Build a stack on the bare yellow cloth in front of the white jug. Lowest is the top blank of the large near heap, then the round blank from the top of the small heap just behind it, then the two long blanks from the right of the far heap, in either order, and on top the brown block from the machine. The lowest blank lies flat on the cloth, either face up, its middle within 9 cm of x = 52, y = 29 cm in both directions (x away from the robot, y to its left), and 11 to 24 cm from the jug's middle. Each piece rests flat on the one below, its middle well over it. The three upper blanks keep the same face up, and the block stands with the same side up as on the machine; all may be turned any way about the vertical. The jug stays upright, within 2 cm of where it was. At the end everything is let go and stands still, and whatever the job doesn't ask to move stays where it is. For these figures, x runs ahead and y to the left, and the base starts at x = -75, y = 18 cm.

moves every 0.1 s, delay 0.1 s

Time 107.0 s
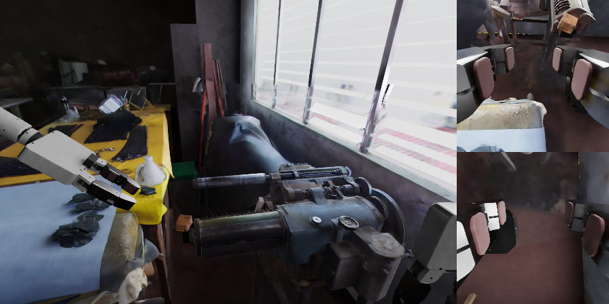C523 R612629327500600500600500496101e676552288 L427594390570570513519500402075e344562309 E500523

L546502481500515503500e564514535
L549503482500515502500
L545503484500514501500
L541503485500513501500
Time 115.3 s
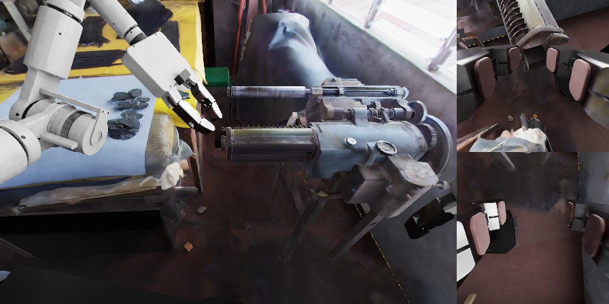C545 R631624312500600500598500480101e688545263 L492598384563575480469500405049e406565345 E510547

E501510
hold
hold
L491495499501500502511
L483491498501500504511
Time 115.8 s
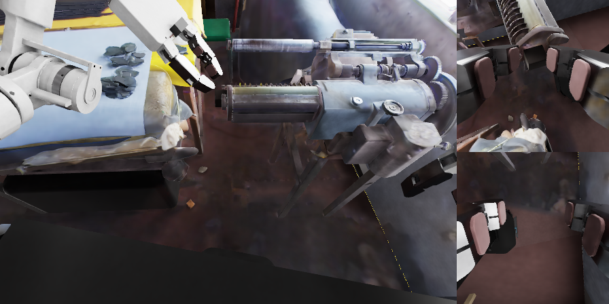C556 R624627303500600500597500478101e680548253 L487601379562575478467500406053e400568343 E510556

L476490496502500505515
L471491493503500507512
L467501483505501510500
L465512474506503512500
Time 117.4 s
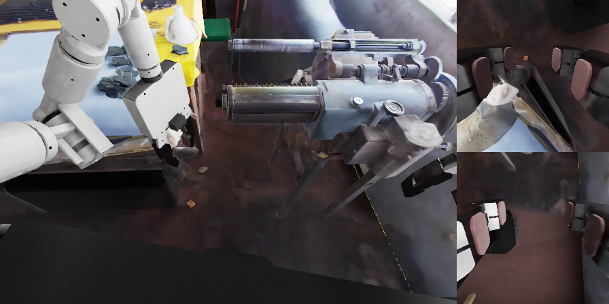C556 R625627303500600500597500477101e680548253 L461648346504600498448501414073e400594337 E510556

Re501497499 L497557499502504502500e459494499
Re501494498 L496557499502504502500e473508491
R500495499 L494555499501505502500e493536480
R500498500 L499557496499504501500e501547476
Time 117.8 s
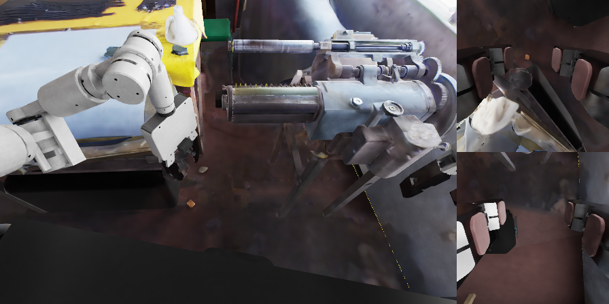C556 R624628303500600500597500478101e680549253 L460672347501600501443502418073e387597335 E510556

R500502501 L501558495499504500500
R500503500 L500557495500504501500
R500502500 L498556496500503502500e503538476
L497555497500503501500e505541472
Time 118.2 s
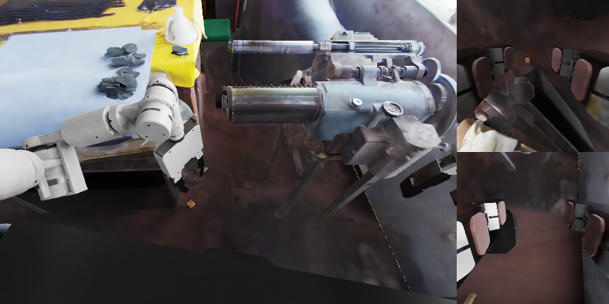C555 R631623312500600500598500480101e688544262 L467692351500600502439502421073e393607329 E510556

L500557494500503500500
L498559496501503502500
L498562496501504502500e508530474
L497564497500504502500e510533470
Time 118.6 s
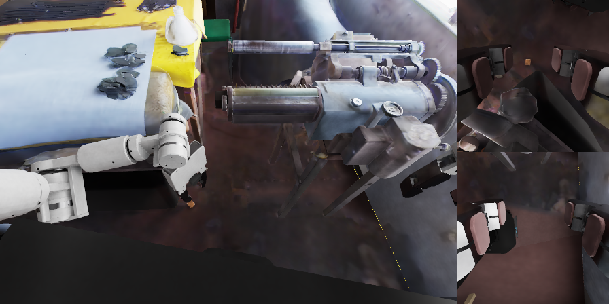C555 R631623312500600500598500480101e688544262 L467717351499600504435502424073e394620318 E510556

L499564494500502502500
L498563496501502502500
L498560498501503501500e513521477
L497557498501503502500e517522475
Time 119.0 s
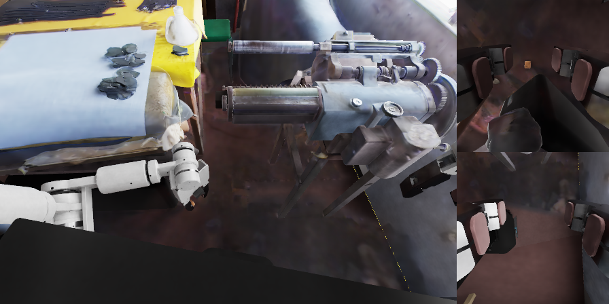C555 R631623312500600500598500480101e688544262 L466744351497600505431502427073e398629308 E510556

L498553495500502502500
L499550497500502501500
L498540498501502501500e519510482
L498533498e521510479
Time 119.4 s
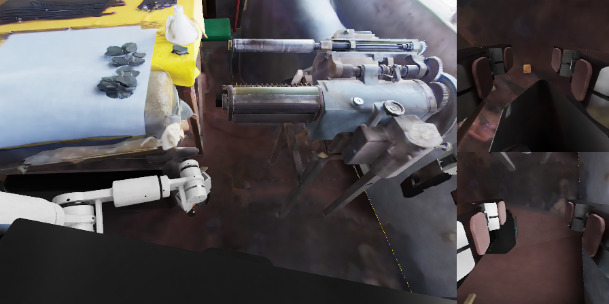C556 R625628303500600500597500477101e680549253 L459770347495600507427501431073e398638298 E510556

L501524496500501500500
L500515498
L500507499e509503493
Le507503493
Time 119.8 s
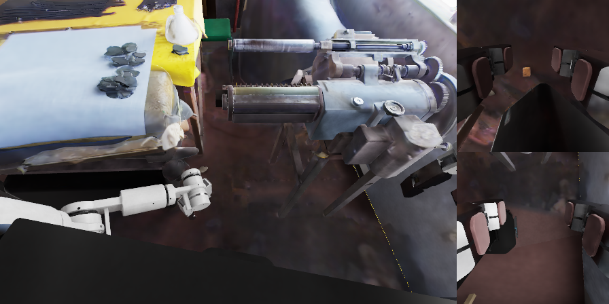C556 R625628303500600500597500477101e680549253 L459779346495600508426501433073e403641293 E510556

hold
hold
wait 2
L495500498500499501500 B500500494
L491500497500498501500 B500500489
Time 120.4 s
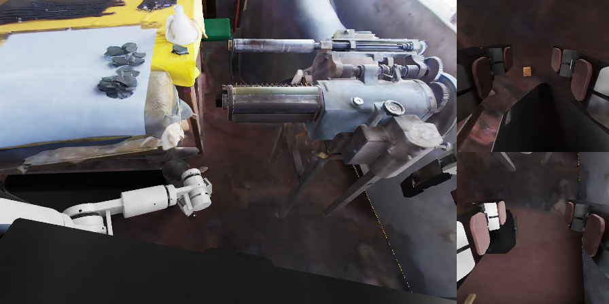C556 R625628303500600500597500477101e680549252 L459779346495600508426501433073e404642291 E510556

L490501496500497500500 B500500484
L489501496 B500500480
L489501495500497500500 B500500479
L489501496500497500500 B500500478
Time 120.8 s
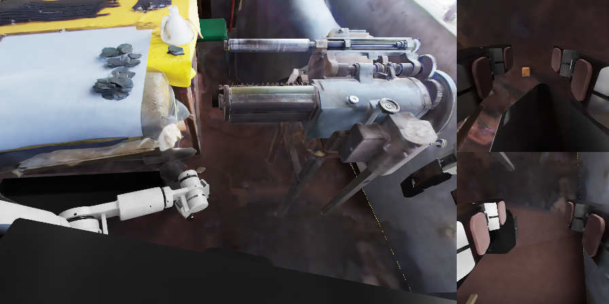C556 R625628303500600500597500477101e680549252 L456779344494600508428501431073e401643290 E510556

L490501496500498500500 B500500478
L490500496500497500500 B500500477
L490500495500497500500 B500500477
L489501495500497500500 B500500477
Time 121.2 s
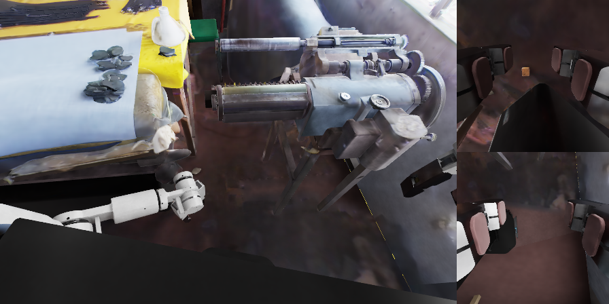C556 R625628303500600500597500477101e680549252 L452779343494600507431501428073e398644288 E510556

L489501495 B500500477
L490501495500498500500 B500500477
L490501495500497500500 B500500477
L490501495500497500500 B500500477
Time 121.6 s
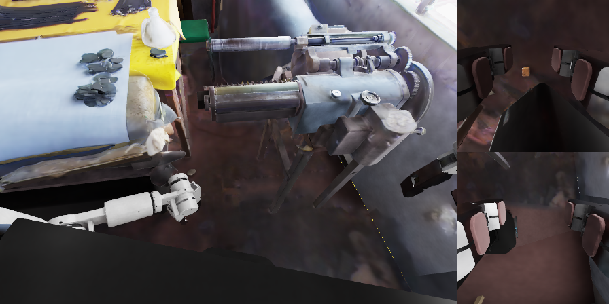C556 R625628303500600500597500477101e680549252 L448779341494600507434502425073e394645285 E510556

L490501495500497500500 B500500477
L490500494499497500500 B500500477
L490500494 B500500477
L490501495500498500500 B500500477
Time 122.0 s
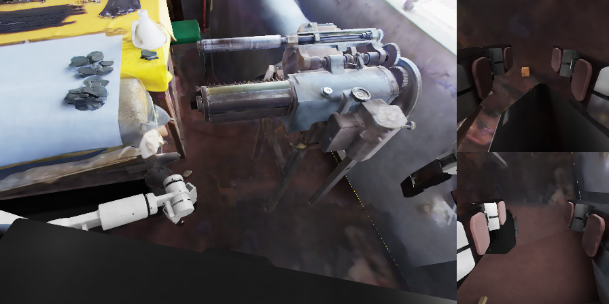C556 R631627304500600500597500477101e687547253 L450778340494600507437501423073e396644284 E510556

L489501494500497500500 B500500477
L490501494500497500500 B500500477
L490501495500497500500 B500500477
L490500494500497500500 B500500477
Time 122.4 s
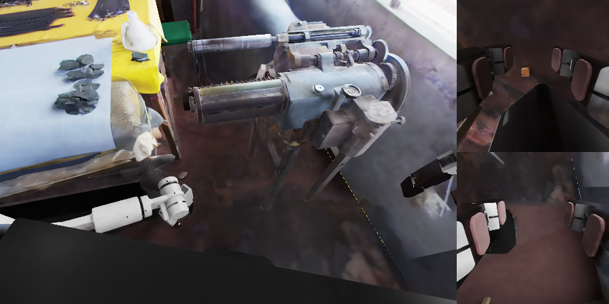C556 R631627304500600500597500477101e687547253 L446778337494600506440501420073e393645281 E510556

L490500494 B500500477
L491501494500498500500 B500500477
L490501494500497500500 B500500477
L490501493500497500500 B500500477
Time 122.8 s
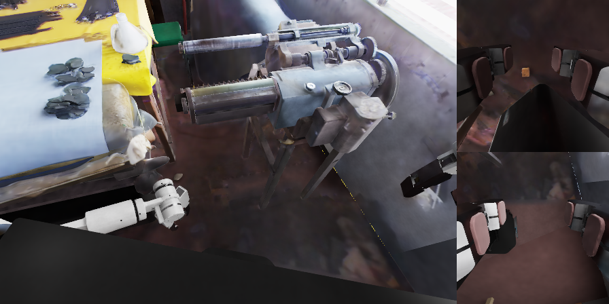C556 R631627304500600500597500477101e687547253 L442778335494600506443501418073e389645278 E510556

L490501493500497501500 B500500477
L491500493500497500500 B500500477
L491500494e489499498 B500500477
L490501493500498500500e490499498 B500500477
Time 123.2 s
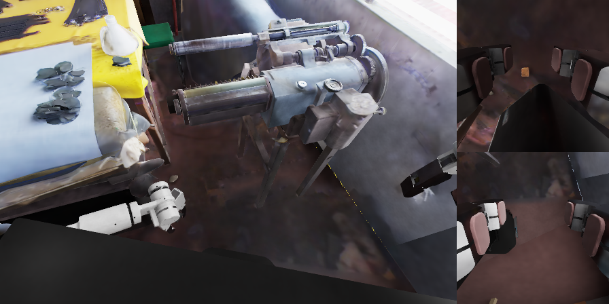C556 R631627304500600500597500477101e687547253 L438778332493600506447501415073e386645275 E510556

L490501494500497501500 B500500477
L492501493500497500500 B500500478
L496500496 B500500483
L498501499 B500500489
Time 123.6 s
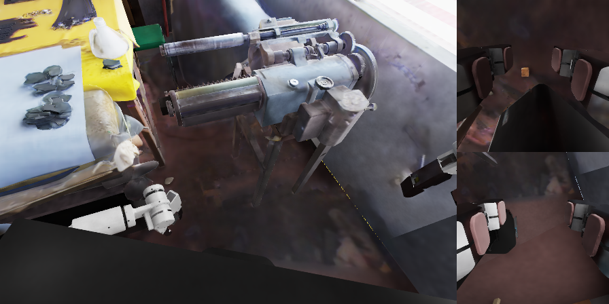C556 R630625302500600500597500477101e686546252 L433777327493600505450501414073e382643271 E510556

B500500493
hold
hold
hold
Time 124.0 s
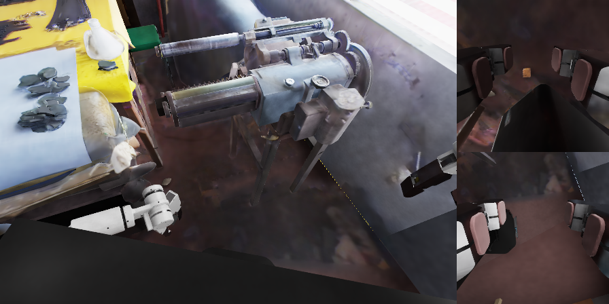C556 R630625303500600500597500478101e686546252 L433777327493600505450501413073e381644271 E510556

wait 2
R500508500e500507500 L500507500e501507501
R500514500e500514500 L500514500e501514501
R500517500e500518500 L500517499e501518500
R500518500e500518500 L500517499e501518500
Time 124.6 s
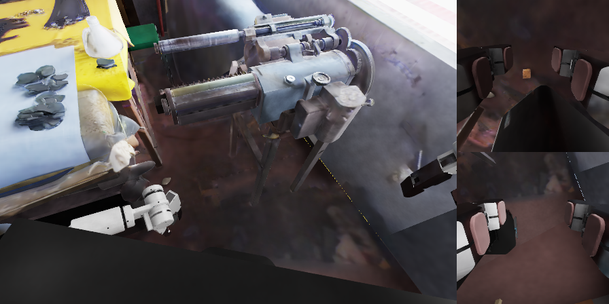C555 R623629305500600500597500477101e679549254 L425780330493600505450501413073e374647274 E510556

R500518500e500518500 L500518500e501518501
R500517500e500517500 L500518501e501518501
R500518500e500517500 L500517501e501518501
R500518500e500518500 L500517500e501518501
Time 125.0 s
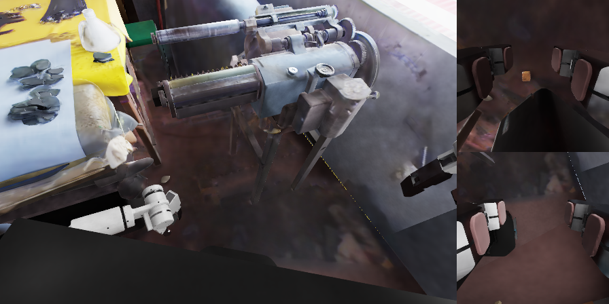C556 R626624301500600500598500478101e682545250 L428776324493600505451501413073e377643267 E510556

R500517500e500518500 L500517500e501518501
R500518500e500517500 L500518500e501518501
R500518500e500518500 L500518500e501518501
R500517500e500518500 L500517500e501518501
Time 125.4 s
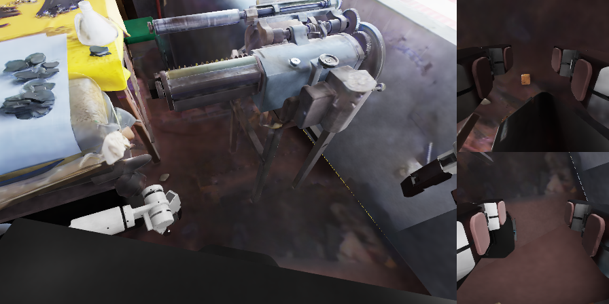C556 R626626306500600500598500478101e682547256 L428778329493600505451501413073e377645272 E510556

R500518500e500517500 L500517500e501518501
R500518500e500517500 L501517500e502518501
R500517500e500518500 L500517500e501518501
R500517500e500518500 L500518500e501518501
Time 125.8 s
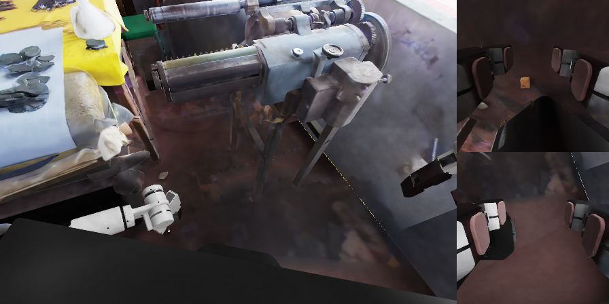C556 R625627305500600500597500477101e681548254 L428779330493600506450501413073e377645274 E510556

R500518500e500518500 L500518500e502518501
R500518500e500517500 L500517500e501518501
R500517500e500517500 L500517500e501518502
R500517500e500518500 L500518500e501518501
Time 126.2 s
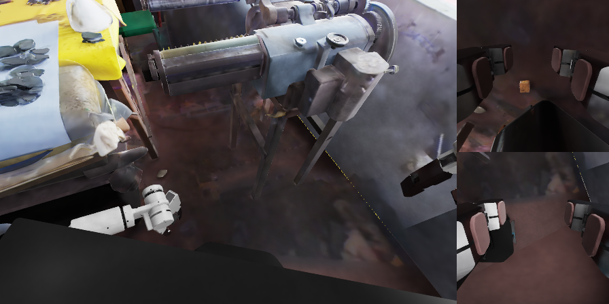C557 R630625302500600500598500478101e686545251 L432776325493600506451501413073e381643269 E510556

R500518500e500518500 L500518500e502518501
R500518500e500517500 L500517500e502518501
R500517500e500517500 L500517501e501518501
R500511500e500511500 L500511500e501512502
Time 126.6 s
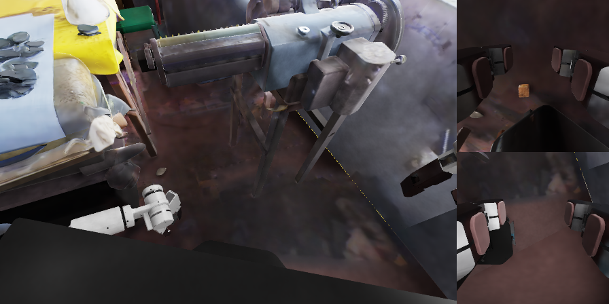C555 R626621304500600500597500477101e682541253 L429773329493600506450501413073e377638273 E510556

R500506500e500506500 L500505500e501506501
R500503500e500503500 L500503500e501504501
R500503500e500503500 L500503500e501505501
R500503500e500503500 L500502500e500505501
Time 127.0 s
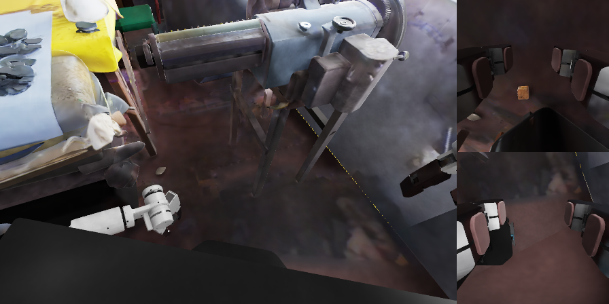C556 R629627305500600500598500480101e686548255 L430779324493600505452501412073e381645267 E510556

R500503500e500503500 L501503500e501504502
R500503500e500503500 L500503500e501504501
R500503500e500503500 L500503500e501505501
R500503500e500503500 L501502500e501505501
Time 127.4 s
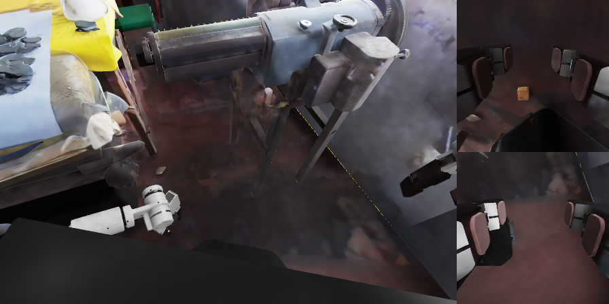C556 R629627305500600500598500480101e686548255 L430779324493600505452501412073e380645267 E510556

R500503500e500503500 L501503501e501504502
R500502499e500502500 L500503500e501503501
R500503500e500503500 L500502500e501504501
R500503500e500503500 L500502500e500505501
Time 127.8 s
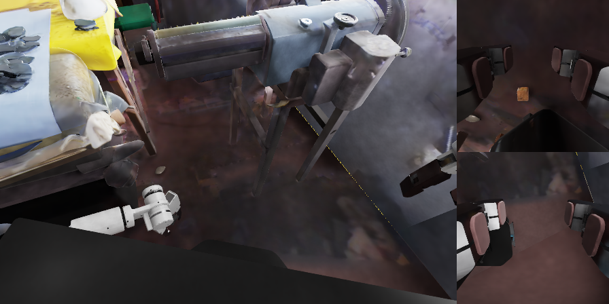C556 R625627308500600500598500479101e682548257 L427779330493600505451501413073e377645274 E510556

R500503500e500503500 L500503500e500506501
R500503501e500503500 L501504500e501505501
R500503500e500502500 L500502500e501504501
R500503500e500503500 L500502500e500505501
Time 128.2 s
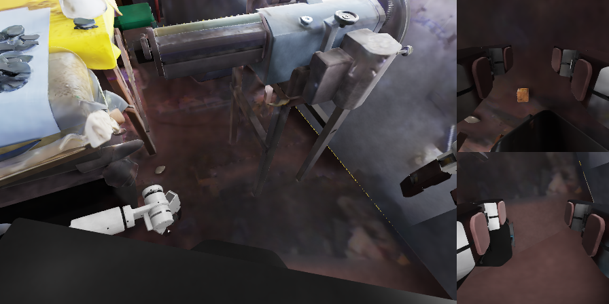C556 R626626308500600500598500478101e682547257 L427779330493600505451501413073e377645274 E510556

Re500502500 Le500505502
Re500501500 Le501502502
Re500500500 Le502501501
Re500500500 Le502501501
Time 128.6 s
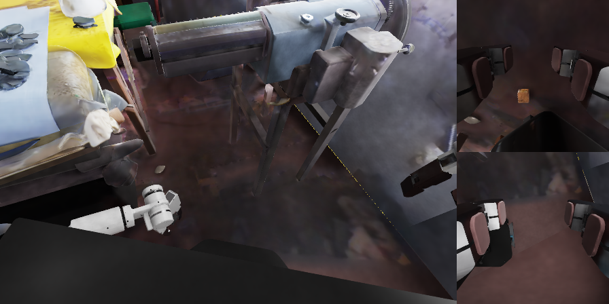C556 R628628307500600500598500479101e685549257 L431780328493600506452502412073e380646271 E510556

Re500501500 Le501501501
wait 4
L495501505500500502500
L490502509501500503500
L483504517503500504500
L476505522503500505500
L471506526503500506500
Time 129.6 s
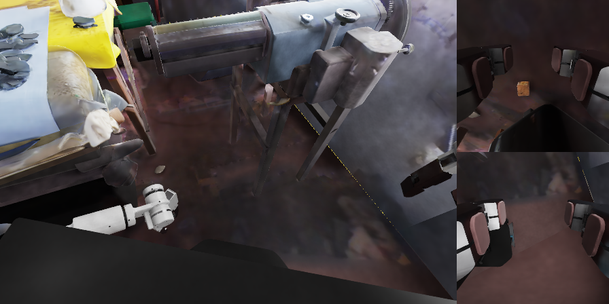C556 R628628306500600500598500479101e685549257 L424781332487599507452500412073e381646273 E510556

L469507528504500507500
L471507526504500507494
L474508523503500506494
L479508517502500504500
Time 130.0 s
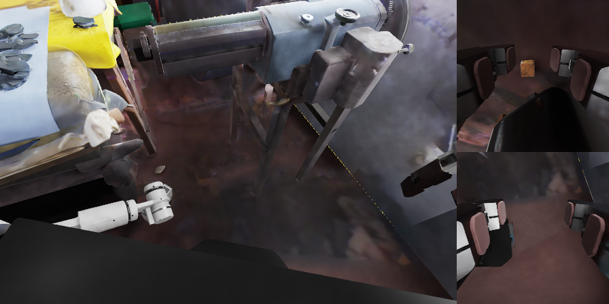C556 R628628306500600500598500479101e685549257 L411784343477597513452500412067e382645277 E510556

L483509512502500503500
L485511509
L486512507501500502500
L489510506
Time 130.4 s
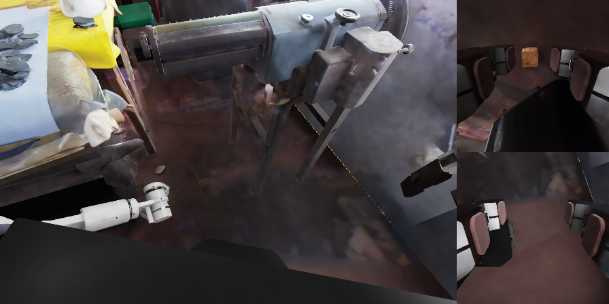C556 R628628306500600500598500479101e685549257 L404788348474595515451500413067e383644280 E510556

L493507504
L497503502
hold
hold
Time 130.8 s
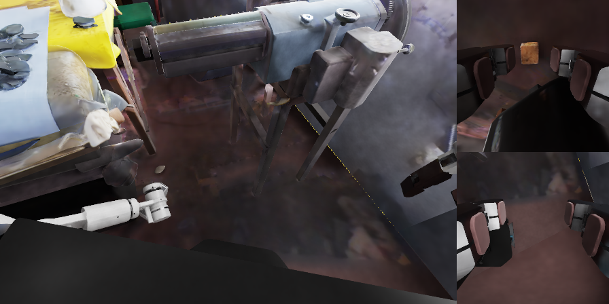C556 R628628306500600500598500479101e685549257 L401791349473595516451500413067e384644281 E510556

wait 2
L499503501
L497506503500499500500
L496509505500497500500
L496511507
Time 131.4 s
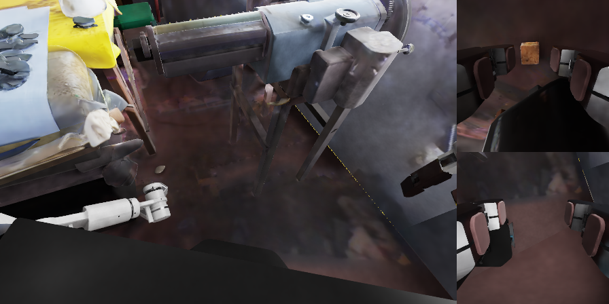C556 R628628306500600500598500479101e685549257 L400792350472595515452500412067e386644282 E510556

L496512507500498500500
L495513506
L496511505500499501500
L497509503
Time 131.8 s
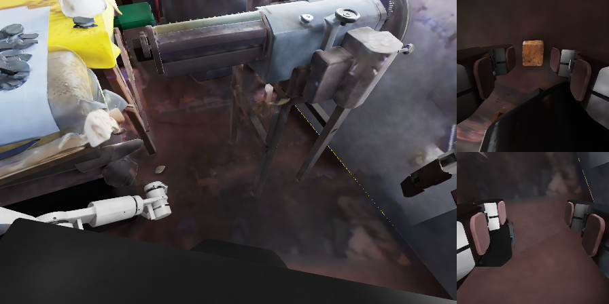C556 R628628306500600500598500479101e685549257 L398798353472595514455500411067e390643285 E510556

L499509502
L497509501
L498508501
L498507501
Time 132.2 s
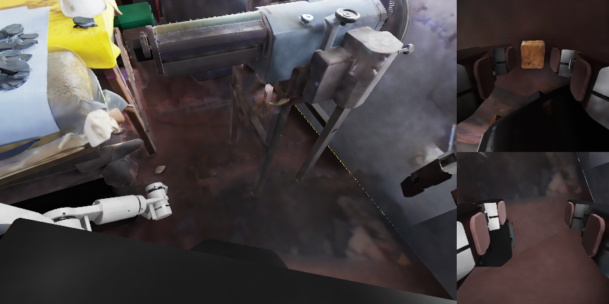C556 R628628306500600500598500479101e685549257 L397801353471595514455500411067e394643288 E510556

L499505501
L499503501
hold
hold
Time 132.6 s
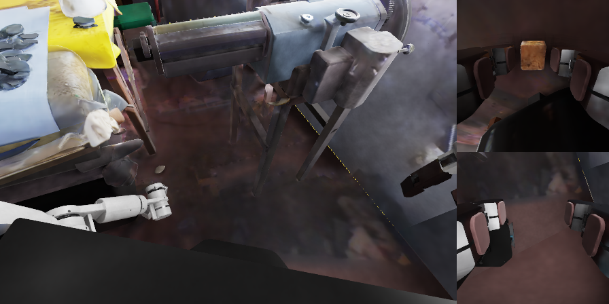C556 R628628306500600500598500479101e685549257 L396803354471595514455500411067e396642289 E510556

hold
hold
L500501500500500500493
L500501499500500500493
L499500499500500500493
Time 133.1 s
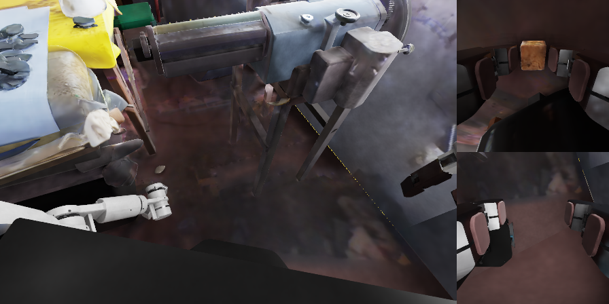C556 R628628306500600500598500479101e685549257 L396803354471595514455500411060e396642289 E510556

L499500499500500500493
L500501500500500500494
L500501500500500500495
hold
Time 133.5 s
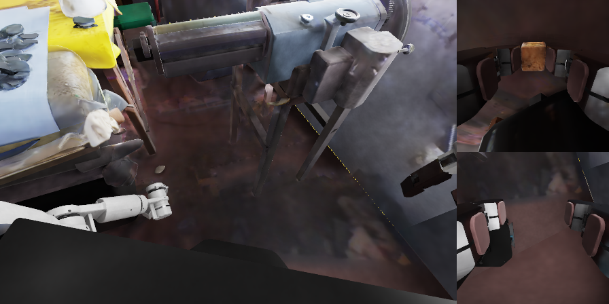C556 R628628306500600500598500479101e685549257 L397803354472595514455500411048e396642289 E510556

hold
hold
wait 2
L500500500500500500495
L500500500500500500495
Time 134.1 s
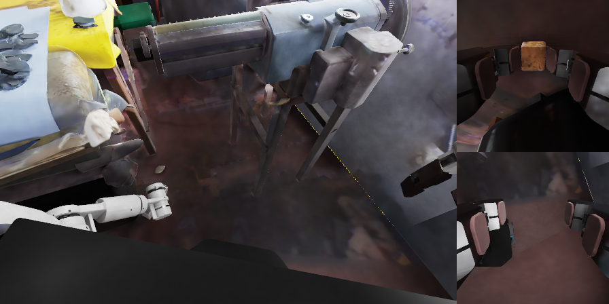C556 R628628306500600500598500479101e685549257 L397803354472595514455500411046e396642289 E510556

hold
hold
hold
hold
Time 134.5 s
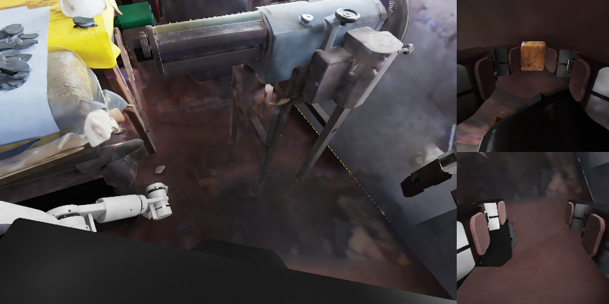C556 R628628306500600500598500479101e685549257 L397803354472595515455500411043e396642289 E510556

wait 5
L500500501500500499496
hold
L499500500500500500508
hold
hold
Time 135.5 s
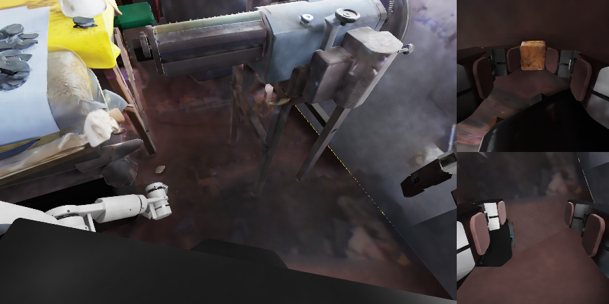C556 R628628306500600500598500479101e685549257 L397803355472595515455501411039e396642289 E510556

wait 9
L501499499
L501498500
L502495499
L502493499
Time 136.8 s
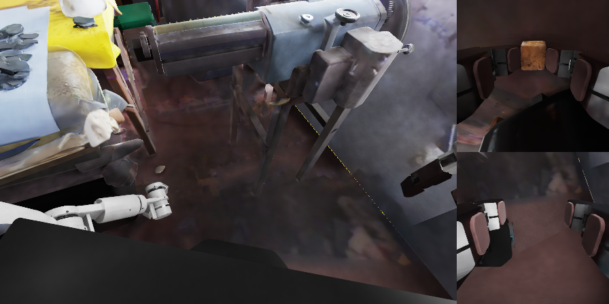C556 R628628306500600500598500479101e685549257 L398802355472595515455501411039e395643288 E510556

L502493499
L502493499
L502495499
L501497499
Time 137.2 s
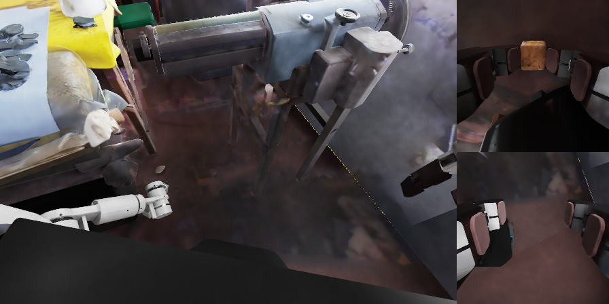C556 R628628306500600500598500479101e685549257 L399799354472595515455501411039e392643287 E510556

hold
hold
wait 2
L502498499
L504495499
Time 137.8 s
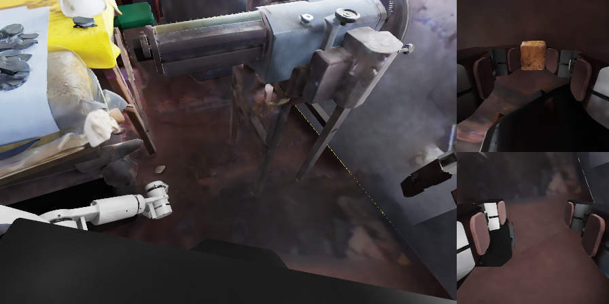C556 R628628306500600500598500479101e685549257 L399798354472595515455501411039e391643286 E510556

L507490497499500498500
L510486495
L512483495499501498500
L515481494499501497500
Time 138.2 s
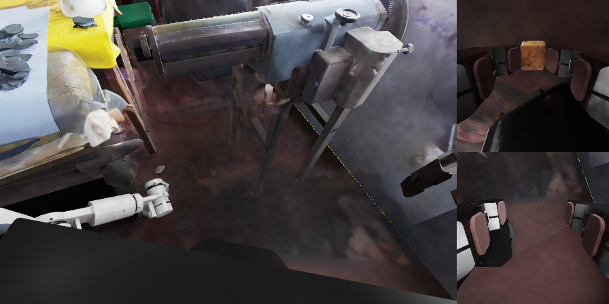C556 R628628306500600500598500479101e685549257 L403793353475596514455501411039e388643284 E510556

L515480494499501497500
L514481494499501497500
L513483495499500497500
L513484495499500497500
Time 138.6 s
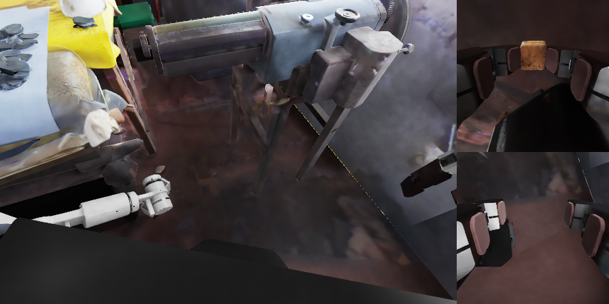C556 R628628306500600500598500479101e685549257 L409785350479597512454501411039e383643282 E510556

L508489497
L505493498499501499500
L502497499
hold
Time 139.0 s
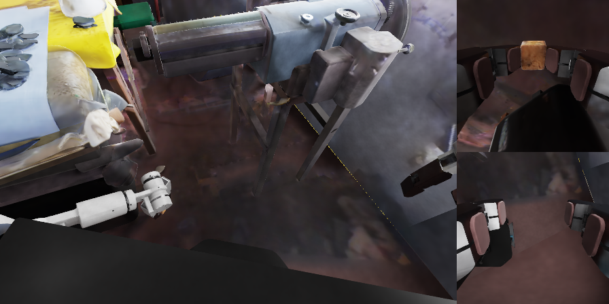C556 R628628306500600500598500479101e685549256 L412781348481598511453501412039e381643281 E510556

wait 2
B495498500
B491497500
B486495500
B483494500
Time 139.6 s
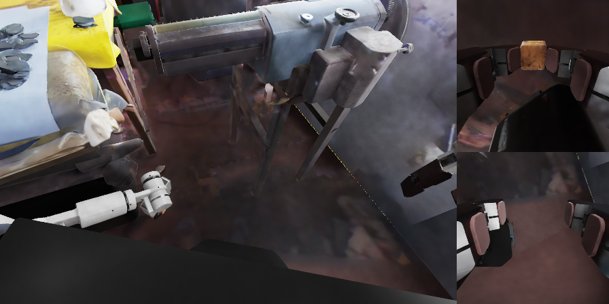C556 R629628306500600500598500479101e685549256 L412781348481598511453501412039e381643280 E510556

B482493500
B482493500
B482494500
B482494500
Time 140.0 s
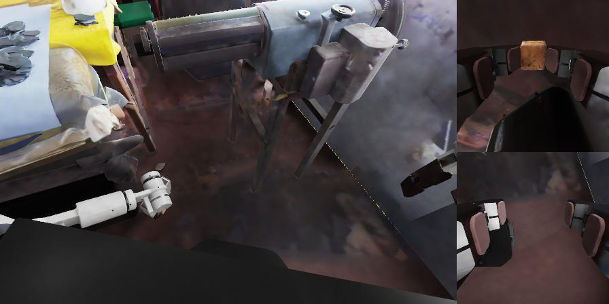C556 R625626305500600500598500478101e681547254 L409779348481598511453501412039e377642281 E510556

B482494500
B482494500
B482494500
B482494500
